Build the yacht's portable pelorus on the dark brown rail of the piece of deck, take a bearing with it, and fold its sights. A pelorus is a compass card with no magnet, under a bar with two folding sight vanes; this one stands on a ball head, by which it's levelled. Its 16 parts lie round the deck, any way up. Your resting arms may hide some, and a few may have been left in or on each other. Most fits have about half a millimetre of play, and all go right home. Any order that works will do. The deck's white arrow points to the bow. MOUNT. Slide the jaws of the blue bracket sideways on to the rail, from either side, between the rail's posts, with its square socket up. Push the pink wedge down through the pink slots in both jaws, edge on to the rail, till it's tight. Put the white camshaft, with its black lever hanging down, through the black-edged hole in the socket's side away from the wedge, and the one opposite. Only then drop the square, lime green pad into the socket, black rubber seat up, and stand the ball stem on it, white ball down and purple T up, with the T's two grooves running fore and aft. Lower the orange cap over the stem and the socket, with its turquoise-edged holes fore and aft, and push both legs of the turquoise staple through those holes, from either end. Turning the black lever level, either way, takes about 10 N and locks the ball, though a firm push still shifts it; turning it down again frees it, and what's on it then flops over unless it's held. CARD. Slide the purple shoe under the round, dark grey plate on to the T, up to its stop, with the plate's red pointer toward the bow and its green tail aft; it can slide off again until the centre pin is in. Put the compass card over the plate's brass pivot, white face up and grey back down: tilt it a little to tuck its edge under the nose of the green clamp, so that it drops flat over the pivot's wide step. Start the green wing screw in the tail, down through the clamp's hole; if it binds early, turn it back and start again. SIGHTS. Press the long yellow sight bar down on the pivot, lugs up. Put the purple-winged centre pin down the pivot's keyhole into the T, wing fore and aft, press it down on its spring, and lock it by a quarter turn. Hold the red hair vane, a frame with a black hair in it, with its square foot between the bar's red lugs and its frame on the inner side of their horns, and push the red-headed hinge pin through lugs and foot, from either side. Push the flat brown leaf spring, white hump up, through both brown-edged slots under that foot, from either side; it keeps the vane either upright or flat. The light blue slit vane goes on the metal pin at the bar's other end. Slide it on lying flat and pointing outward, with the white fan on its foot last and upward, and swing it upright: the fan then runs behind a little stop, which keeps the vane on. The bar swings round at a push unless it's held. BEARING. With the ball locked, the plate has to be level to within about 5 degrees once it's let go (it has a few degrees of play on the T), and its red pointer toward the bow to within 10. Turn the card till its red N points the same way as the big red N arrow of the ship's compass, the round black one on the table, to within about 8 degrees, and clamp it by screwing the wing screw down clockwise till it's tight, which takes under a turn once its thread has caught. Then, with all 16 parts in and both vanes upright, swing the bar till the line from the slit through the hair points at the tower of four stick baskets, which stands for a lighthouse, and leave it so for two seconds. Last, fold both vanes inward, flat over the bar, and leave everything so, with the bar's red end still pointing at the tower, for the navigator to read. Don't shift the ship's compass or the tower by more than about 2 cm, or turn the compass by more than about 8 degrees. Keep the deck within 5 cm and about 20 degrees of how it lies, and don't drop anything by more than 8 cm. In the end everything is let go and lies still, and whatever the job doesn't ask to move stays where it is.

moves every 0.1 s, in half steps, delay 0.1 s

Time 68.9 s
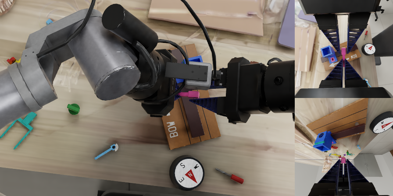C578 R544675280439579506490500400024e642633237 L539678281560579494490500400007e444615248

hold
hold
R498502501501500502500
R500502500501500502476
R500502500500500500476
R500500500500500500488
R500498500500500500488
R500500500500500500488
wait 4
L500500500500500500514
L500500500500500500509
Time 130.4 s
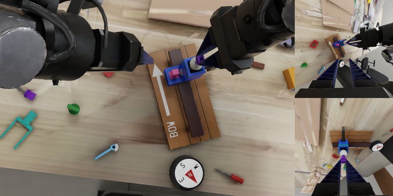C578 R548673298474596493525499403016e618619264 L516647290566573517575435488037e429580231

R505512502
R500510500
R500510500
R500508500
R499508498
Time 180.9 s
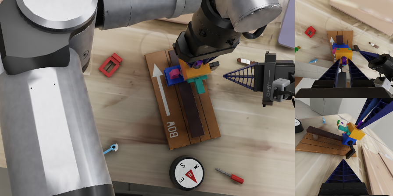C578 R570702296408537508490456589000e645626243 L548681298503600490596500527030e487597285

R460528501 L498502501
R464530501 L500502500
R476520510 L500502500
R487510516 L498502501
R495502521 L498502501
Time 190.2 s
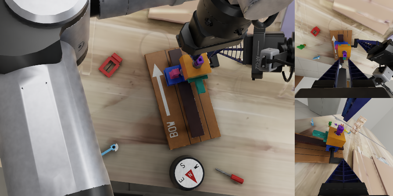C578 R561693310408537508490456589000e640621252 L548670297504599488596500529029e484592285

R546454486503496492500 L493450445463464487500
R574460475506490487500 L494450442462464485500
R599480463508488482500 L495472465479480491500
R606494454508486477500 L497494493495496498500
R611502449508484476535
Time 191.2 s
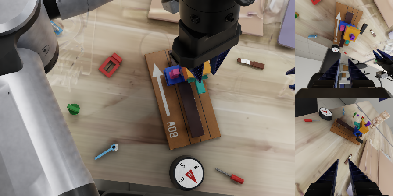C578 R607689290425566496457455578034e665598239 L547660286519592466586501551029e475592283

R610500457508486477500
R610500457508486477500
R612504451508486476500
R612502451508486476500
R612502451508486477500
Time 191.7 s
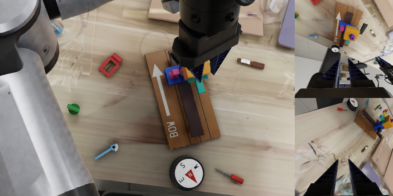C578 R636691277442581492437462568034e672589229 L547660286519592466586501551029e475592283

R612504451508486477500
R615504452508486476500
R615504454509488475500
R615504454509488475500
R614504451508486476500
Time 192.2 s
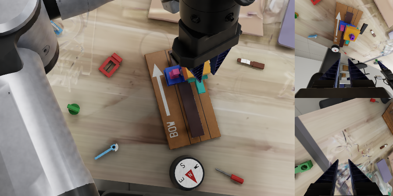C578 R665694264462592492421472555034e675581221 L547660286519592466586501551029e475592283

R615502454509486475500
R619502453509488475500
R618504451508488476500e503492469
R618504451508488476500
R603500461508490477500
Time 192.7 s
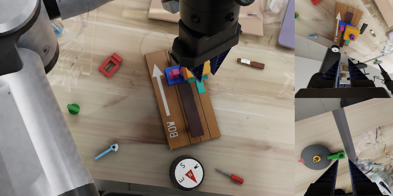C578 R694696251484599495410487541034e676578214 L547660286519592466586501551029e475592283

R591498468507492480500
R565498479507494486500
R550496485506496489500
R526496496502498495500
R513494506
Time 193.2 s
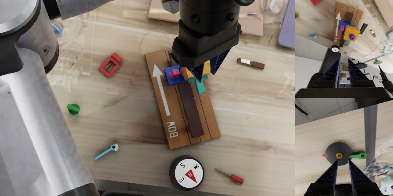C578 R711697243497600499406498535034e676578211 L547660286519592466586501551029e475592283

R500496511
R496498510
R497496510
R497496510
R498498507
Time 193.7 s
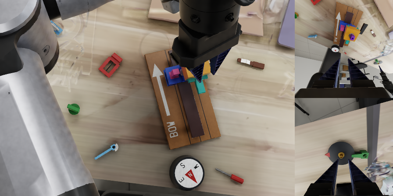C578 R712696243498600499406498535034e676578211 L547660286519592466586501551029e475592283

R500498504
hold
hold
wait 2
R507512502499500498492
R513524501499500496492
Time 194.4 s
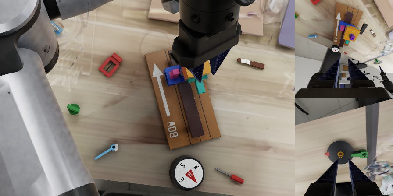C578 R712696244498600500406498535033e676579211 L547660286519592466586501551029e475592283

R507520502499500498495
R506518498
R508520499
R506522498
R506516500
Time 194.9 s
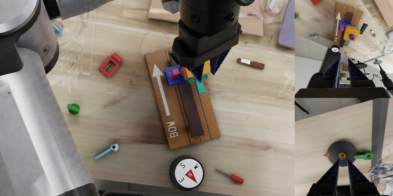C578 R714701245499600499406499534027e676584212 L547660286519592466586501551029e475592283

R503512501499500498500
R500512500
R499512498
R499514496
R502512495
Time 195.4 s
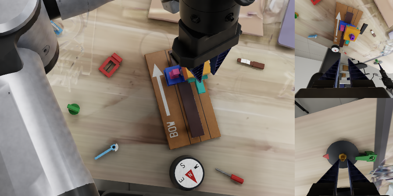C578 R715704245500600499406500534027e675587213 L547660286519592466586501551029e475592283

R500512496
R500508496500500500473
R500504496500500500473
R501502497500500500486
R501502497500500500487
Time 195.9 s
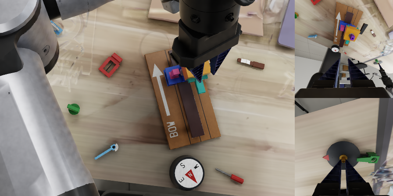C578 R715705245500600500406500534014e675588213 L547660286519592466586501551029e475592283

R501502497500500500487
R499502498498500501487
hold
hold
hold
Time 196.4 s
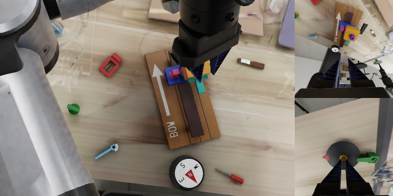C578 R715705245500600499406500534014e675588213 L547660286519592466586501551029e475592282

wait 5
R499490498 L490496502506504487500
R499480498 L479492502511510474500
R502480499 L483494500509506484500
R504488499 L497498497
R502496499
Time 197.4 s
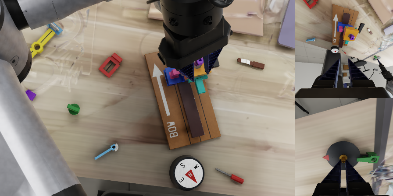C578 R714704245499600499406500534014e676587213 L544659286527591469588490547029e467592279

R504496499
R504496499
R504496499
R504496500
R503498501
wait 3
Re501510480
Re499526460
R493504505e496542448
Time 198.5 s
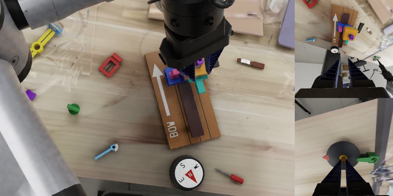C578 R715703245500600498406501533014e675588211 L544659286527591470588490547029e467592279

R498502494e491552445
R499504477e485564441
R504504473497506499490e483566446
R510500472497508499490
R513498469497510497490
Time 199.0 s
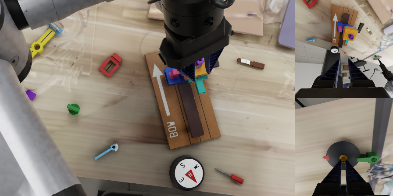C578 R713703249499600501405499530014e674598203 L544659286527591470588490547029e467592279

R515500466494508496490e495512483
R512502465493506498490e496512484
R509502468496506500490
R514502464493506498490
R512502465493506498490
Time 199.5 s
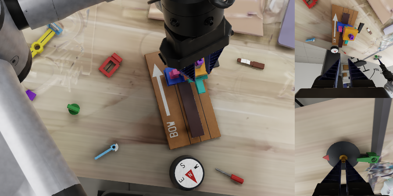C578 R714703248499600501405499531014e673600202 L544659286527591470588490547029e467592279

R507502480497506499490
R503502486
R501502491
hold
hold
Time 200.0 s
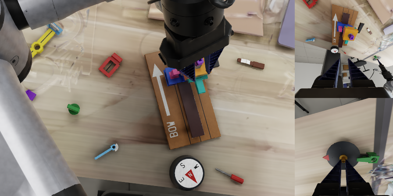C578 R715703245500600500406500534014e673599200 L544659286527591470588490547029e466592278

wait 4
R486480503500494500490 L480492504510510477500
R474460506498490501490 L460482507522520453500
R446456515500476500490 L444482505524520447500
R416470521500464500490 L449482501522520448500
R398480519499460503490 L454486503518516454500
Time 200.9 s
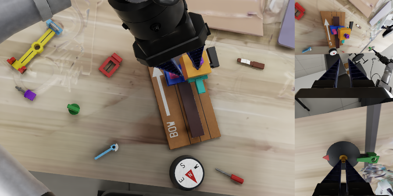C578 R706697246499600499403500523014e674593196 L537655288552583477584455529029e450593267

R400478520501460502490 L458490504517512461500
R401476522501460502490 L467492504512508471500
R400478520499460503490 L474494504507506480500
R401478522501460502490 L486498503504504490500
R399478521501460502490 L493502503
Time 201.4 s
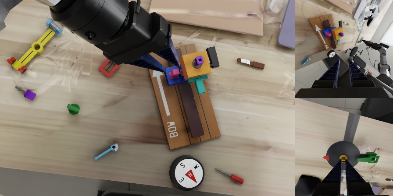C578 R681692251498600498401498489014e675583195 L529652288571567480570430514029e440594255

R399478521501460502490
R399478521499460503490
R398478519499460503490
R399478521501460502490
R400480520501460502490
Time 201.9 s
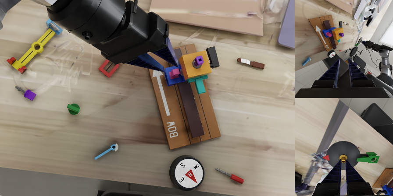C578 R656686256497600497411496455014e676582200 L529652288571567480570430513029e440594255

R397480522500460504490
R395480522500460504490
R395478522501460504490
R394478520501460504490
R397480522501460502490
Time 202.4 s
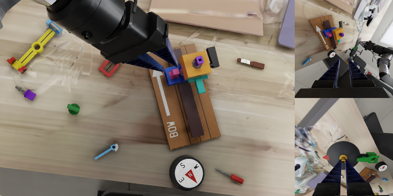C578 R630681261496600496431494427014e674595211 L529652288571567480570430513029e440594255

R397480522501460502490
R397478522501460504490
R399478521501460504490
R400480520501460502490
R401480522499462503490e444506604
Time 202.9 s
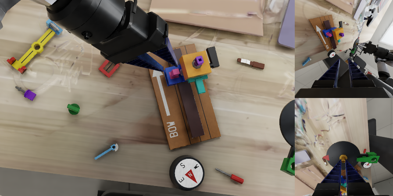C578 R604676266495600495461493408014e664609232 L529652289571567480570430513029e440594255

R401480522499462503490e440488603
R404480523501462502490
R402482519500460500490
R403482521500462500490e417476584
R402480519501462502490e418460580
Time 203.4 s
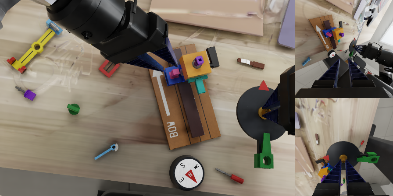C578 R579671271495600493495492400014e646611255 L529652289571567480570430513029e440594255

R406480522501462502490
R403482521500462500490
R427492527500474500490
R450500531500484500490e450462531
R476508527500494500490e476460520
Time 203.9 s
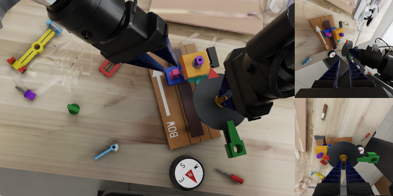C578 R556667277496600491525493403014e626605269 L529652289571567480570430513029e440594255

R491510525
R501510513
R500504504
hold
hold
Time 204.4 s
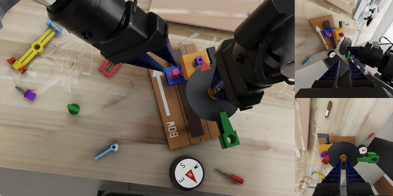C578 R554669281496600492527493404014e623601272 L529652289571567480570430513029e440594255

R497504503499498498490
R495506509
R496506510
R498504512
R497502514e494480507
R497502514e492478507
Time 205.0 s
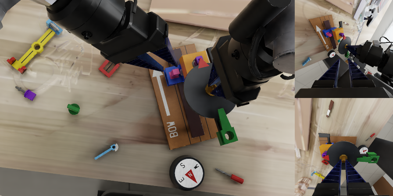C578 R553670282497600491528492404014e621600272 L529652289571567480570430513029e440594255

R502502516
R502504516
R500502515
R496502512
R496502512
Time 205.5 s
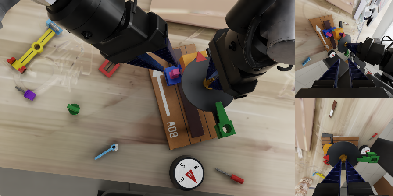C578 R552670286497600492527493404014e619598273 L529652289571567480570430513029e440594255

R496502512
R496502512
R496502512
R496502512e489488504
R496502512e489488504
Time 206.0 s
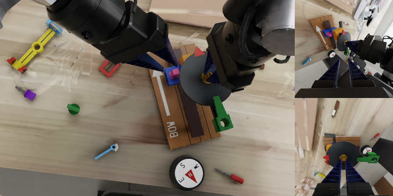C578 R551670289497600491528492404014e618598273 L529652289571567480570430513029e440594255

R500502511
R497502510
R496502510
R498502507
hold
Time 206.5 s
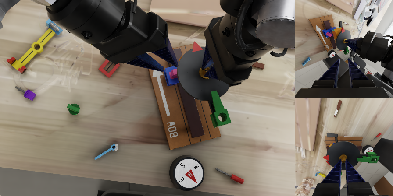C578 R550671291497600491527493404014e616596274 L529652289571567480570430513029e440594255

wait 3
R501500502
R500500504
R498500507
R498500505
R498500505
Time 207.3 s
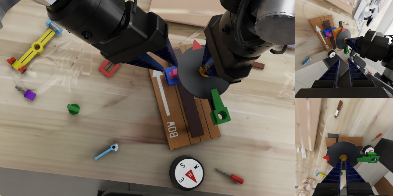C578 R551671292497600491527493404014e616596274 L529652289571567480570430513029e440594255

R496500506
R495500509
R494500511
R494500513
R497500508
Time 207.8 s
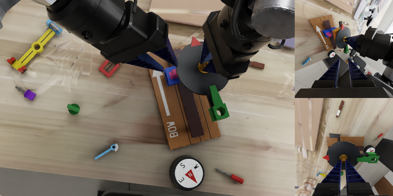C578 R550671295497600491527492404014e614596274 L529652289571567480570430513029e440594255

R497500508
R496500510
R496502512
R496500506
R497500508
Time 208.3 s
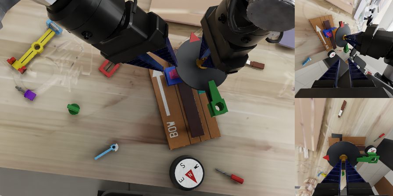C578 R549671297497600491527492404014e612596275 L529652289571567480570430513029e440594255

R500500500
R500500500
hold
hold
hold
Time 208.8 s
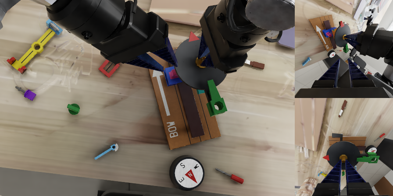C578 R549671297497600491528493404014e612596275 L529652289571567480570430513029e440594255

hold
R501498502
R501498502501502497490
R500498504
R497498510
R496498512
R497498508
R496498506
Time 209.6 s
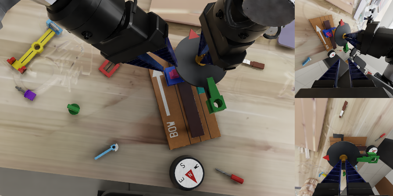C578 R549672298498600491527492404014e611596275 L529652289571567480570430513029e440594255

R498498505
R498498505
R498498505
R497498503
hold
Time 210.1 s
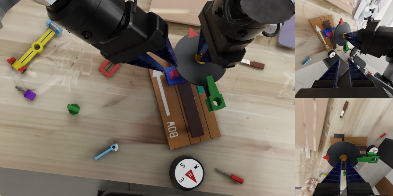C578 R549672299498600491527492404014e610596275 L529652289571567480570430513029e440594255

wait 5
R501498502500500500514
R501498502500500500508
R500500500500500500506
R501504497
R501504497
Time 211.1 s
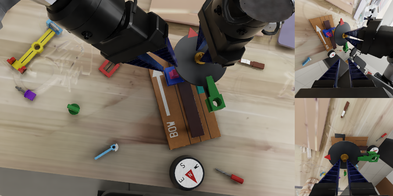C578 R548671300498600492527493404022e609595275 L529652289571567480570430513029e440595255

R501502497
R500502496
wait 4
Le503530492
Le507558486
Le513570484
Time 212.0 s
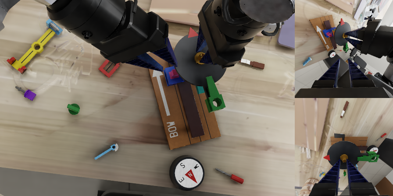C578 R548671300498600492527493404022e609595275 L529652288571568480570430513029e440597254

Le519572484
L497504499e518564486
L493508498
L492506501
L494506500
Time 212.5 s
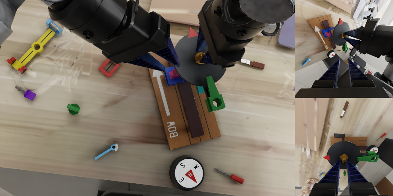C578 R548671300498600492527493404022e609595275 L529652288571567480570429512029e443607253

L498504501
L497502499
hold
hold
hold
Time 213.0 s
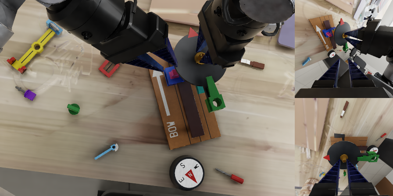C578 R548671300498600492527493404022e609595275 L529652288571567480570430513029e443609251

hold
R501480502 L471510498498492507540
R501462502 L445520496498486512540
R493450494487516516500 L410532495499476520540
R488452481473530530500 L389540490499470524540
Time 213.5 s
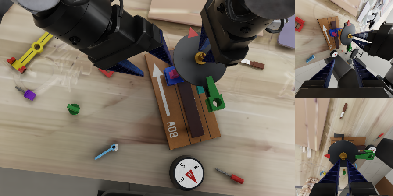C578 R548667298496599489525490404022e611594275 L521655288568571485573434519068e439606247

R493468481470534533500 L377544488500470526529
R488480481472532533500 L377546488500470526513
R492486484477526524500 L377544488498470527500
R494488490483518517500 L376544487498470527500
R494492496492508512500 L377544488500470526500
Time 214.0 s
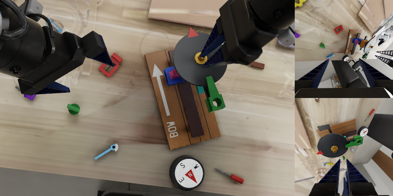C578 R546660293468590471505471404022e622599272 L490666286552586501578452540103e430593229

R499498503498504505500 L376544487498468527500
R499498503 L375542487498468527500
R499498503 L375542489500468526500
R500496504 L375542489499468524500
R498496505 L375542489499468524500
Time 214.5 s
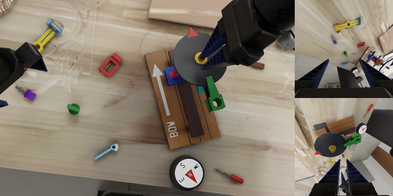C578 R546660292464588469504468405022e624600271 L458677283529595511573471562103e428586218

R500498504 L375542489500468526500
L377542488498470527500
L376544487498470527500
L375542489500468526500
L377542488499468524500
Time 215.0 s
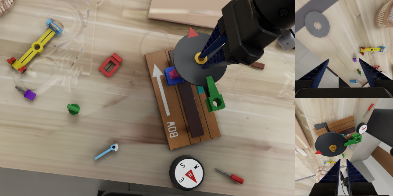C578 R546660293464588470503469405022e624600271 L426688280502599514558488581103e428586215

L375542489499470524500
L391538491499474524500
L406532492499476520500
L434522496501482513500
L447516497500486511500
